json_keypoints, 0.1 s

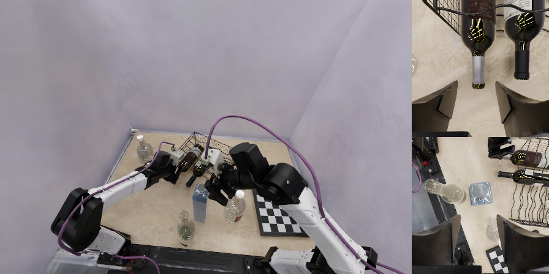R 171 -50 356, 26 70 -67, 94 -33 2, 63. L 357 164 107, 65 -24 -72, -43 -90 -8, 64. Camera -94 -27 873, 70 3 -72, 8 -100 3
{"right": {"points": [139.8, -133.6, 436.3, 131.4, -36.3, 355.1, 209.8, -63.7, 356.6]}, "left": {"points": [278.8, 192.6, 193.3, 339.3, 125.7, 103.6, 375.1, 201.4, 110.8]}}

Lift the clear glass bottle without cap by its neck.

{"right": {"points": [102.2, -127.6, 434.7, 93.9, -31.4, 352.1, 172.8, -59.9, 353.6]}, "left": {"points": [278.7, 192.6, 193.2, 339.2, 125.9, 103.6, 375.0, 201.3, 110.7]}}
